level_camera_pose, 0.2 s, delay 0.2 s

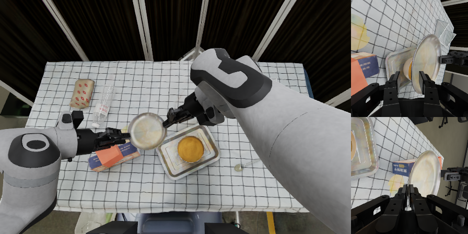R -22 626 226, -72 65 -26, -60 -76 -23, 4. L -174 622 169, 71 66 25, 62 -75 22, 32. Camera 833, 1 93 37, 100 -1 0
R495656307428565474440424477004 L456655292571566525562425522032

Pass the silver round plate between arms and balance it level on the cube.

R494656306428565473440424477000 L459657294570566527562425521032
